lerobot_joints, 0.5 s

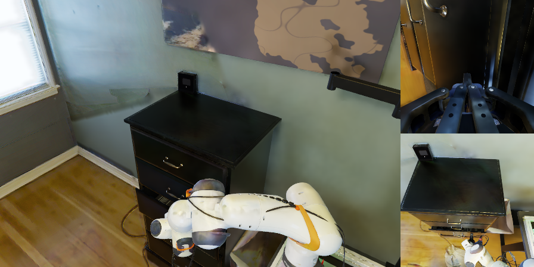R joints 41 78 -35 -98 -10 149 36, 548 -82 -492, -4 -71 -70, 0 -70 71, 0. Camera -101 733 791, 50 -67 -55, -81 -59 0
{"j1.pos": 41.4, "j2.pos": 78.3, "j3.pos": -35.1, "j4.pos": -98.1, "j5.pos": -10.5, "j6.pos": 149.0, "j7.pos": 35.7, "grip.pos": 0}

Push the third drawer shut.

{"j1.pos": 37.8, "j2.pos": 81.5, "j3.pos": -36.4, "j4.pos": -96.6, "j5.pos": -11.8, "j6.pos": 151.3, "j7.pos": 35.1, "grip.pos": 0}
